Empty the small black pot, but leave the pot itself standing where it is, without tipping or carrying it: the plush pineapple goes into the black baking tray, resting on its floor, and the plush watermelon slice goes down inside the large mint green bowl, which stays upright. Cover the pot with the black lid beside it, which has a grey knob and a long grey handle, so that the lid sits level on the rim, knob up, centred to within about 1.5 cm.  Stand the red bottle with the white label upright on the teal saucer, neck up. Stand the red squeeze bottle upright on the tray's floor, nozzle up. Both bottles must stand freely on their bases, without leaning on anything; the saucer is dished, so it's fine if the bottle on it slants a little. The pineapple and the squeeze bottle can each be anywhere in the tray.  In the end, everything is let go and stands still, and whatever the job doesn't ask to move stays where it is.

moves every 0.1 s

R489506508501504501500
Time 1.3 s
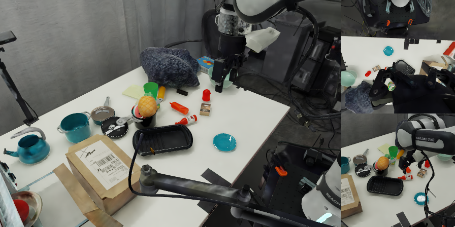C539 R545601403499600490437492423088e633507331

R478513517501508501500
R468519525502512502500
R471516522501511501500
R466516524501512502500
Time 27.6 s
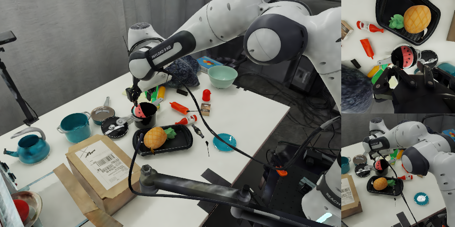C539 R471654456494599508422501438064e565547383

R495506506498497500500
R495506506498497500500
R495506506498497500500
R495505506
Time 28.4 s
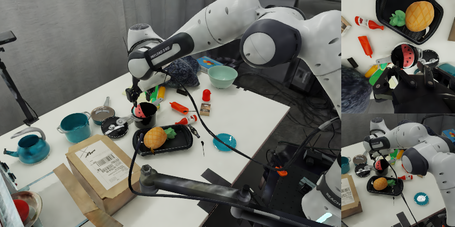C539 R470656458494600506424499435064e564551386

R499498499
R501499498
R502500499
R502500499
R502500499
R502500499
R502500499
R502500499
R502500499
R502500499
R501515501500499499500
R500526503499498499500
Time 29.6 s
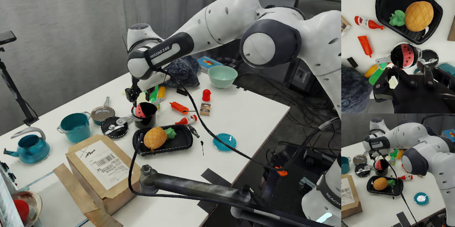C539 R470657458494600506424499435064e564552386

R499531504500497500500
R496533506
R493529509
R491524510
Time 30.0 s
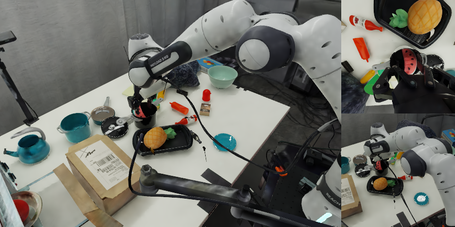C539 R472665457496600504425500434064e563555387

R490516511502499502500
R490512511502499503500
R489510511502499503500
R490510511502499503500
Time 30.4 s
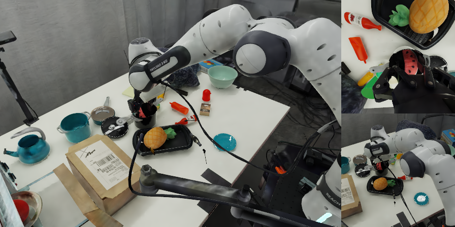C539 R472670457497600504425500433064e562558388

R490512511502500503500
R490513510502500503500
R490514510502500503500
R491511510502500503500
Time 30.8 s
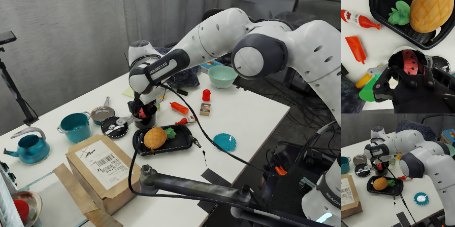C539 R471673457497600504426500433064e561560388

R491508510502500503500
R491505510502500503500
R491503510502500503500
R492503510502500503500
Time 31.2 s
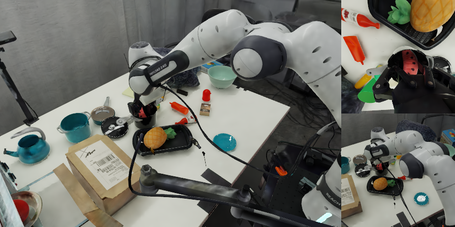C539 R471674458496600504426500433064e561561388

R492503509502500503500
R493503508
R495502505
R497501503
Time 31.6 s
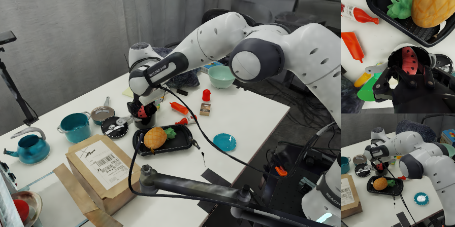C539 R469675460494600506426500433064e561562389

R498500501
hold
hold
R500499498
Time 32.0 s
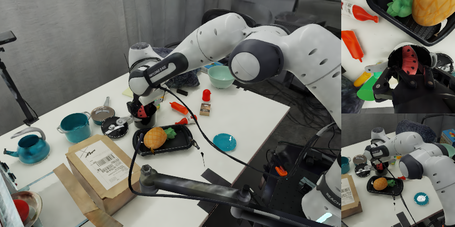C539 R469675460494600506426500433064e561563389

R500499498
R501499498
R501499498
R501499498
R501499498
R501499498
R501499498499500500460
R501499498499500500460
R501499498499500500460
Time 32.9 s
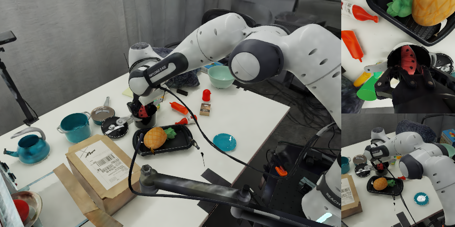C539 R469675460494600506426500433048e561563389

R501499498499500500460
R501499499499500500460
R501499499499500500460
R501499499499500500460
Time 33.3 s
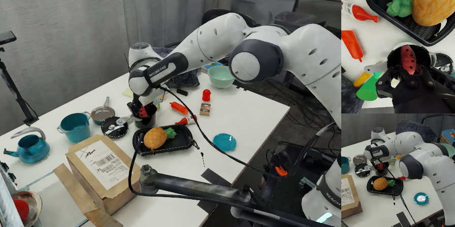C539 R469675460494600506426499433045e561563389

hold
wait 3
R503491496
R506482494
R507469493
